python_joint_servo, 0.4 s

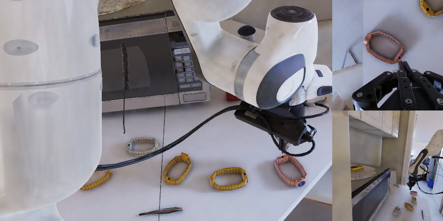R joints -16 26 -11 -131 13 160 -5, 475 -260 51, 5 -3 -100, 52 86 0, 5. Camera -101 -184 691, 71 23 -66, 17 -97 -15
arm.servo_j([-0.275, 0.459, -0.198, -2.286, 0.224, 2.795, -0.081])
arm.gripper.move(0.005)

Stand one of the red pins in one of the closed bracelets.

arm.servo_j([-0.274, 0.476, -0.199, -2.286, 0.226, 2.816, -0.086])
arm.gripper.move(0.000)
